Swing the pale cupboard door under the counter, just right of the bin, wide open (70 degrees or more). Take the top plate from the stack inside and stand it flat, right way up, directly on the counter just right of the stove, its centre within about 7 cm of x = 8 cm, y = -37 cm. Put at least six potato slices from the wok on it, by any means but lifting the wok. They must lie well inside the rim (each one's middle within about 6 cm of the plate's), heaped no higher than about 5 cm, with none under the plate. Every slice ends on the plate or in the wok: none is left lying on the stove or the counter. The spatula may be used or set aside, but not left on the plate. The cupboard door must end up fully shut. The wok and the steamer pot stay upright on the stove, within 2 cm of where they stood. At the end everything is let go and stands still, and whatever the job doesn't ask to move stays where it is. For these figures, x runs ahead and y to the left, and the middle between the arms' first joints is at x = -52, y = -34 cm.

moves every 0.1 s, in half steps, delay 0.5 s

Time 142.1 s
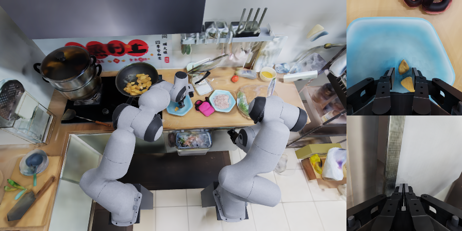C562 R603827384478570568521571433001e605668339 L509790423499600499528499404030e461670331

R512448429507500496499 L438372525501508504500
R508454446507498496499 L404368538505518503500
R507466471508498498499 L371380551509528504500
R504476491508498498499 L349394556510534508500
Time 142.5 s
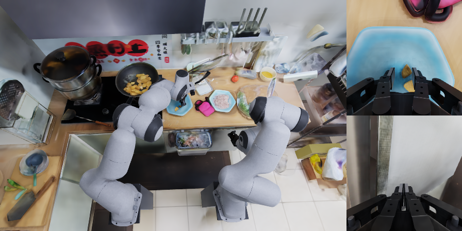C562 R603825375479573566519569430001e606665336 L512786426501600501529501404030e461669331

R505484503508496498499 L341404555510538508500
R506490507507496496499 L343410550511540510500
R506492507505496497499 L343422550513542509500
R507494504505496497499 L342434552513546509500
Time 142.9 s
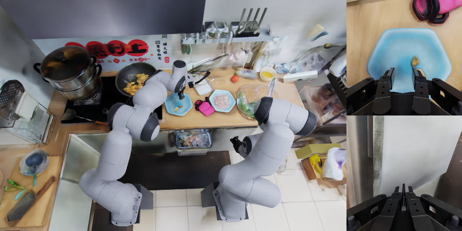C562 R604821365481573566518569429001e607660332 L506770432502600504526503404030e457665329

R507494504 L342466558517552508507
R507496502 L341492565523560508507
R504498501 L344520568525564508510
L349538569524564506506
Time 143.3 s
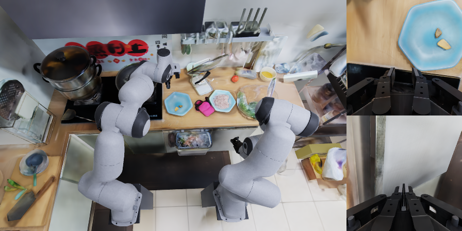C562 R604819364480572567518569430001e607658331 L482754447502599512508512401030e447659329

L366544564522560505508
L380544563521556503505
L413534554517546502505
L436522548515538500500
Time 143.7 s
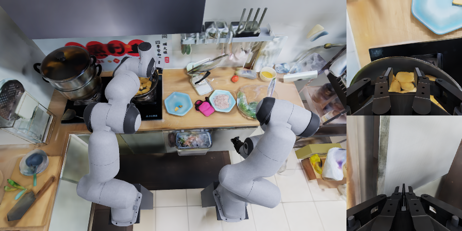C562 R605818365480571568520570432001e607658330 L461749457503598521485521403038e438658330

L470510535510524499500
L492500523506516498500
L504496514504510499500
L506494509504508499500
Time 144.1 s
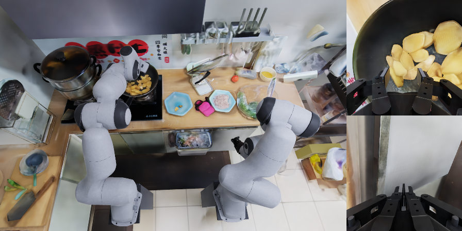C562 R605818365480571568520570432001e608658330 L438756466507595530458531414048e428661335

L502496506502506499500
L497498505
L497500503
hold
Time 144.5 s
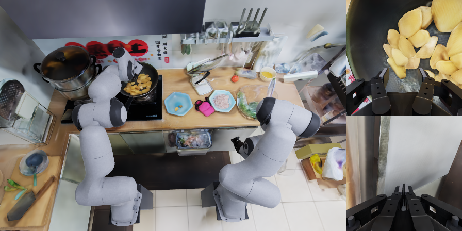C562 R605818365480571568520570432001e608658330 L432758470510594533450534421050e423665337

hold
hold
hold
hold
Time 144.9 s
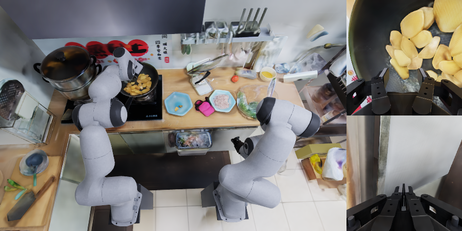C562 R605818365480571568520570432001e608658330 L432758471511593534448534422050e423665337

hold
hold
hold
L502518506499494498500
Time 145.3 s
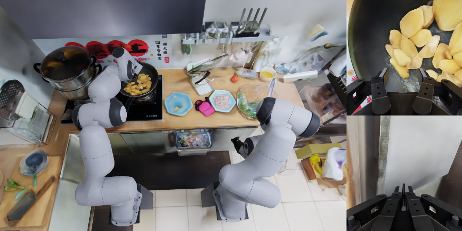C562 R605818365480571568520570432001e608658330 L432758471511593534447535422050e422666338

L504538514498490499500
L506560521497484497500
L510574528498482499500
L510568528498486501500
L510554528501490502500
L504534524501492502500
L501518520501494504500
L498512517501494504500
L500510515501494504500
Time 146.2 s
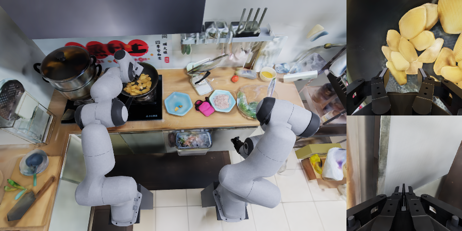C562 R605818365480571568520570432001e607658330 L433766473512594533452534419050e422671340

L501512510501494504500
L501514510501496504500
L500510508501496504500
L500506508501496504500
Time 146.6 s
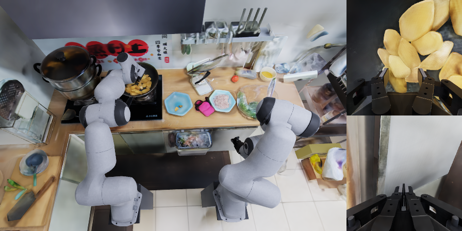C562 R605818365480571568520570432001e607658330 L434772475512594533453535418050e423677343

L500502506501496504500
L501500504501496504500
L501500504499496504500
L501500504499496504500
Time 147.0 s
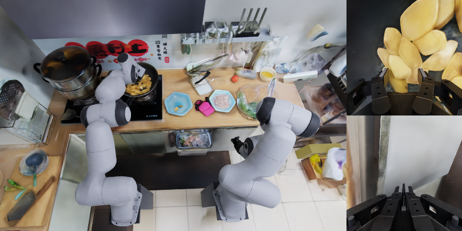C562 R605818365480571568520570432001e607658330 L434774476512594533454535418050e423679344

L501502502499496504500
hold
hold
hold
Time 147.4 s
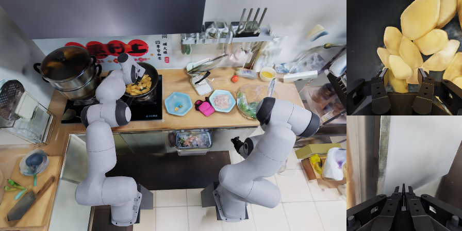C562 R605818365480571568520570432001e607658330 L434774477512594533454535418050e423679344

hold
hold
hold
hold
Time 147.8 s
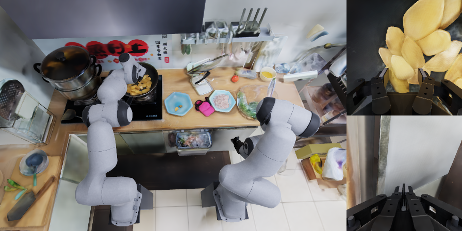C562 R605818365480571568520570432001e607658330 L434774477510594533455534418050e425680345

L498500499501500502460
L498500499501500502460
L499500498500500500460
L499502498500500500464
L499504496500500500467
L499504496500500500467
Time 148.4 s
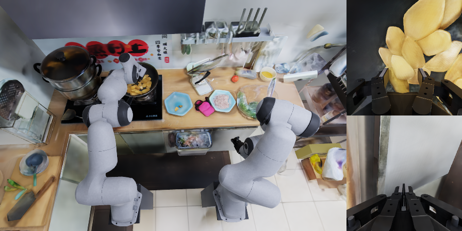C562 R605818365480571568520570432001e607658330 L434774477510594533455534417046e425680345

L499504496500500500467
L499504496
L499504496
L499504496
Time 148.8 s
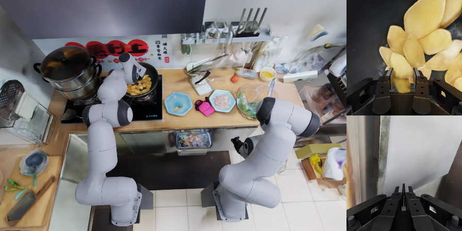C562 R605818365480571568520570432001e607658330 L434774477510594533455534418033e425679344

L499504496
L499504496
L499504496
L499504496
L499502496
L499502496
L499504496
L499504496
L499502496
L499502496
L499502496
L499502496
L499502496
L499502496
L498482494
L497460490
L503430481
L507400473
L538386455492500502490
L568386436486500504490
L608398416479502506490
L636410404475502507490
L645424398473500507490
L645430398473500509490
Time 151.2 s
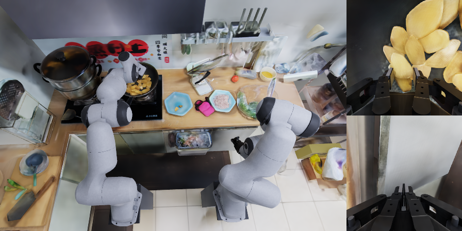C562 R605818365480571568520570432001e607658330 L434769477509594534455534418033e425676343

L638454397475500509490
L634474398477500508490
L627512402479498508490
L622540406481498507490
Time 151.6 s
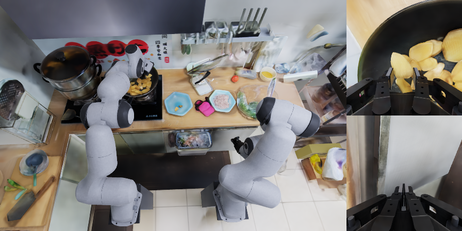C562 R605818365480571568520570432001e607658330 L450757467508597524454525415033e431666338

L613562410483500507490
L609572418483500507490
L589580437486500504490
L575582453490500503490
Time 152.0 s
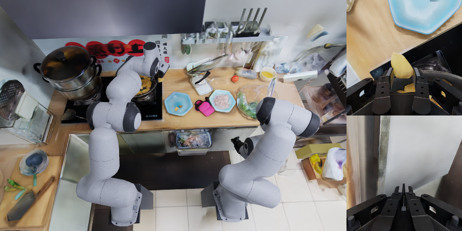C562 R605818365480571568520570432001e607658330 L474754453504599512453512413033e440662333

L549582475
L533582491
L521564503
L515548509
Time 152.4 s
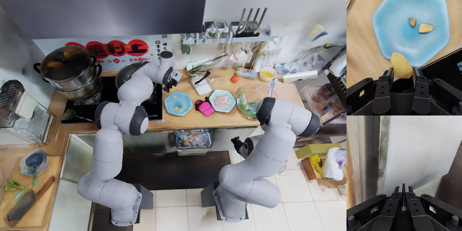C562 R605818365480571568520570432001e607658330 L491765438500600502453502412033e448663332

L513530511
L514520513
L514504515505500497515
L514494515505500497515
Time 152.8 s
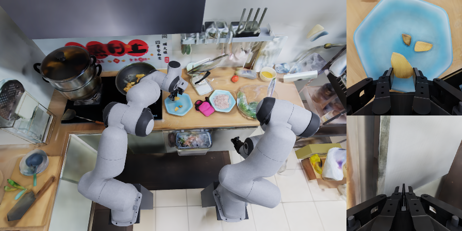C562 R605818365480571568520570432001e607658330 L498781432498600498453497412033e452669334

L512486515505500497515
L512482513503500497508
L512482513
L511482511
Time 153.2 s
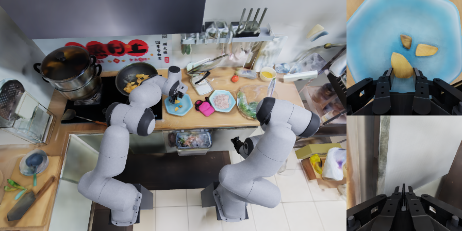C562 R605818365480571568520570432001e607658330 L498789431498600498453497412033e453673336

L511482511
L510486508
L507490504
L506494498
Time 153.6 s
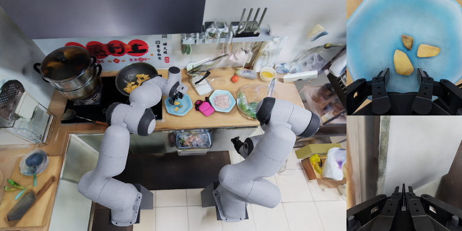C562 R605818365480571568520570432001e607658330 L499790432499600498453498412048e453673337

L503498497
L499476498
L494452500
L481408505
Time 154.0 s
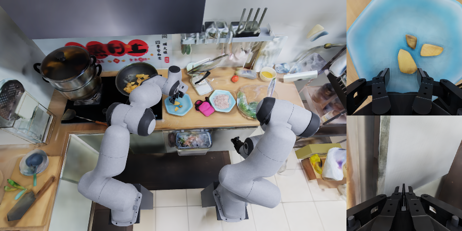C562 R605818365480571568520570432001e607658330 L499788433500600500453500412048e453673337

L469372508
L434358526506494500500
L403358540513488501500
L374374548517484502500
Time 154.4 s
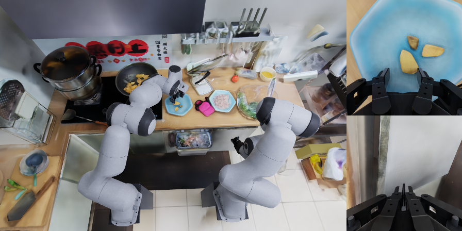C562 R605818365480571568520570432001e607658330 L500787434500600501453501412048e453673336

L357390546518482504500
L345418549519480503500
L341438556521480503500
L339478563526480504495
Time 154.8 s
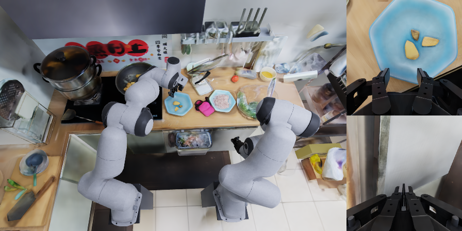C562 R605818365480571568520570432001e607658330 L496770439500600504455503411048e450666333

L336510568526480505495
L337538570526480505495
L339552572526478505500
L352556572526480504500
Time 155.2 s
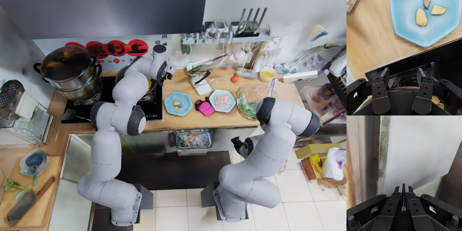C562 R605818365480571568520570432001e607658330 L476751450498599515465513407048e444659330

L364556571526480504500
L394546559519484503500
L418536551516488504500
L454522539511494503500
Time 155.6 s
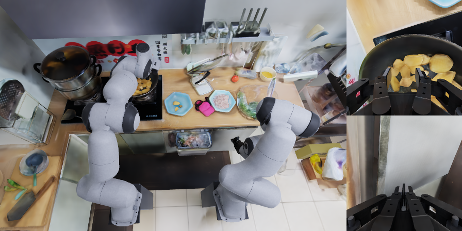C562 R605818365480571568520570432001e607658330 L451749462494596528476526406041e438658331

L479512528507498502500
L491508519
L493506514
L493506512
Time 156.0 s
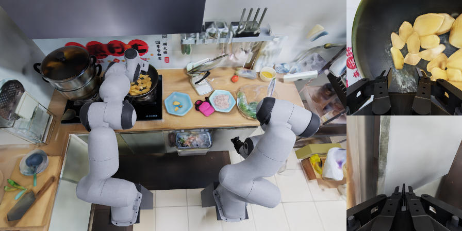C562 R605818365480571568520570432001e607658330 L429757471489592538486537408040e433663335

L492508510
L492510508
L494508508
L495504505
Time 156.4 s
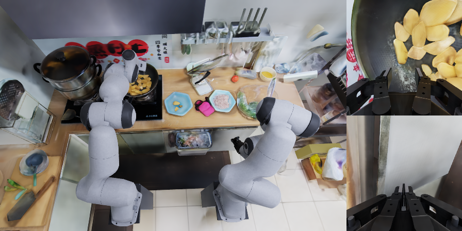C562 R605818365480571568520570432001e607658330 L427757473488591540487539409040e432665337

hold
hold
L504498499
L503498497
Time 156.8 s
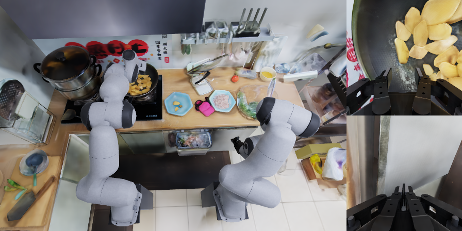C562 R605818365480571568520570432001e607658330 L426758474488591541486539409040e432666337

L503500497
hold
hold
hold
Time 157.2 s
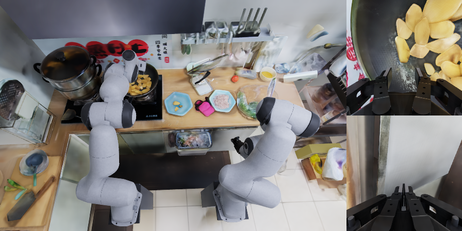C562 R605818365480571568520570432001e607658330 L426759475487590541486539409040e431667338

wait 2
L497518505
L495536514
L493558527501498502500
L491574537
L494568541
L494556539
L497536534
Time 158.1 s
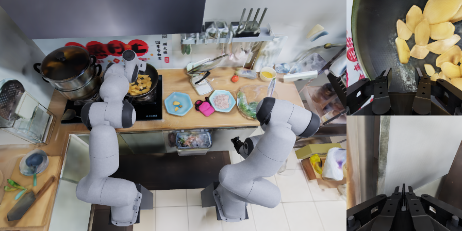C562 R605818365480571568520570432001e607658330 L426759475488590541486539409040e431668339

L497522528
L498514523
L499512521
L499512519
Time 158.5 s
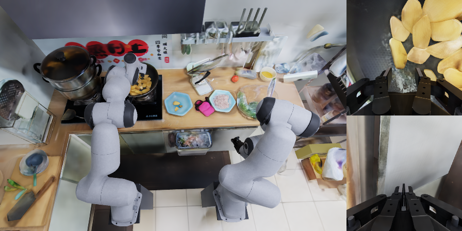C562 R605818365480571568520570432001e607658330 L425769477487591540487538409040e431674342

L498514517
L500512515
L501508512
L503506510
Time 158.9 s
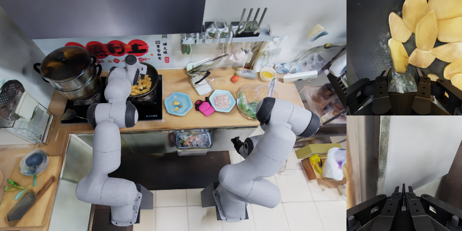C562 R605818365480571568520570432001e607658330 L424773480487591540487539409040e431679344

L502502508
L502502508
L502502508
L502502506
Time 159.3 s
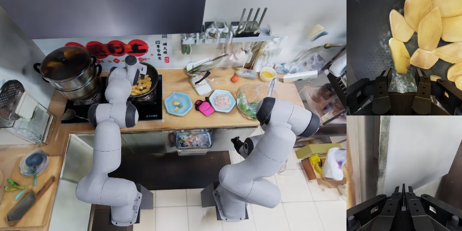C562 R605818365480571568520570432001e607658330 L424774481487590541487539409040e431681345

L501504504
hold
hold
hold
hold
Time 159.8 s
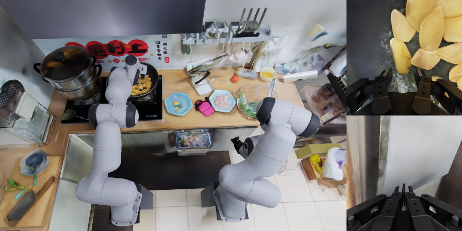C562 R605818365480571568520570432001e607658330 L424774482487590541487540409040e431682345

hold
L501500496
hold
hold
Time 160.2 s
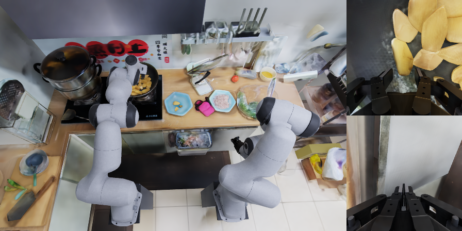C562 R605818365480571568520570432001e607658330 L424775482487590542487540409040e431683345

hold
L501498496
L500496494
L500496494
L500496494
L500496494498500501460
L500496494498500501460
L500498494498500501464
L500500494498500501473
L499504496500502500477
L499504498500502500478
L500504500502502499478
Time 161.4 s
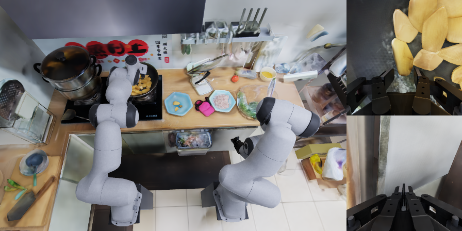C562 R605818365480571568520570432001e607658330 L424774482487590541487540409032e431683346

L500504500502502499478
hold
hold
hold
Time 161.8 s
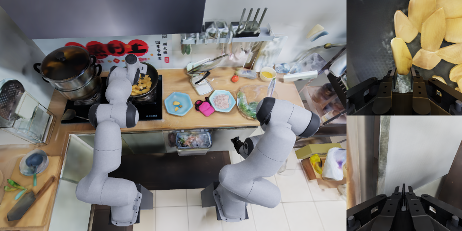C562 R605818365480571568520570432001e607658330 L424774482486591540487539409022e431682345

hold
hold
hold
hold
hold
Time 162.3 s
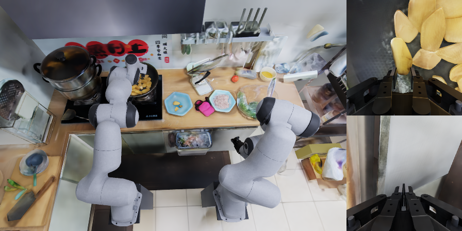C562 R605818365480571568520570432001e607658330 L424774482487591540487539409022e431682345

L503482495
L504460491
L511430479
L521402470
L552394445493500498490
L579400423484500496490
L609416397478498494490
L628430383473496493490
L638438374473496491490
L638442374473496491490
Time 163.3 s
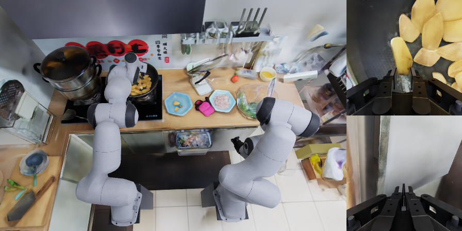C562 R605818365480571568520570432001e607658330 L427766480487590541486540409022e432676342

L635450375473496493490
L631456376473494493490
L627480377476494494490
L625504380478494494490
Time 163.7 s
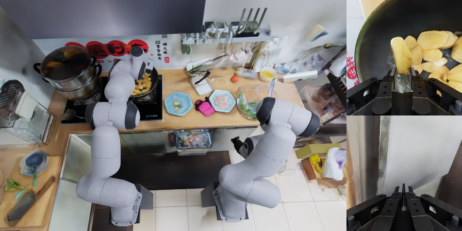C562 R605818365480571568520570432001e607658330 L442757469490594532486531406022e437665336

L621532385480494495490
L615552389482494494490
L611564394482494496490
L606566402482494496490
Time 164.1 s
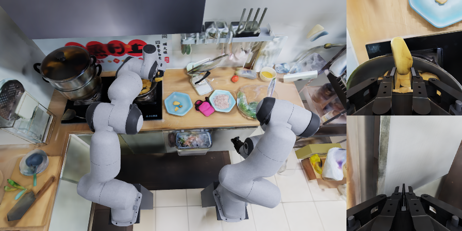C562 R605818365480571568520570432001e607658330 L465752452495598518487518402022e442657329

L589572423489494497490
L574580443493494498490
L548588471498494499490
L530592490
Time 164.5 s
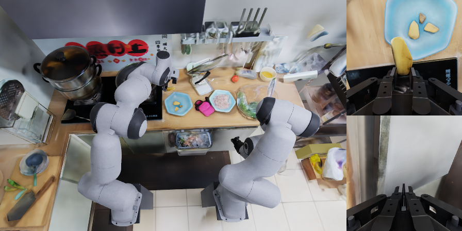C562 R605818365480571568520570432001e607658330 L486759435498600507487507401022e447655326

L516576506504494499490
L512560513504494499490
L510542516506496498490
L508530516506496498490
